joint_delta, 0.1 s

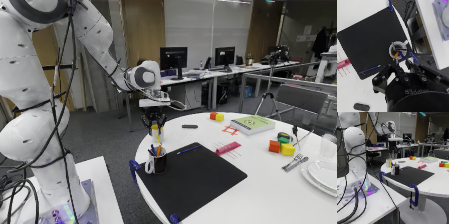R joints -15 -4 35 -143 -10 129 -42, 403 110 178, -10 -24 -96, -93 37 0, 30. Camera 129 -579 578, 42 83 -36, 88 -47 -3

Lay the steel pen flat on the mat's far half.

R487473460452538565359499
